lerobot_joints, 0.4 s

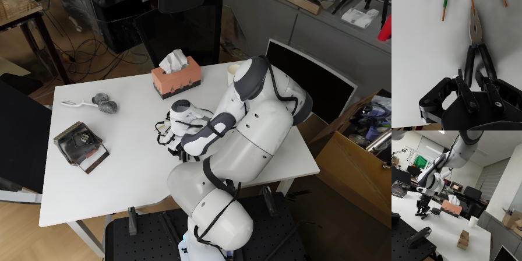R joints -52 51 45 -136 -85 147 -115, 419 53 18, 0 0 -100, 0 -100 0, 36. Camera -303 51 1146, 61 -4 -79, -7 -100 0
{"j1.pos": -51.9, "j2.pos": 50.8, "j3.pos": 44.9, "j4.pos": -136.4, "j5.pos": -85.3, "j6.pos": 147.0, "j7.pos": -114.9, "grip.pos": 41}

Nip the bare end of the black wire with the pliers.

{"j1.pos": -51.9, "j2.pos": 50.8, "j3.pos": 44.9, "j4.pos": -136.4, "j5.pos": -85.3, "j6.pos": 147.0, "j7.pos": -114.9, "grip.pos": 0}
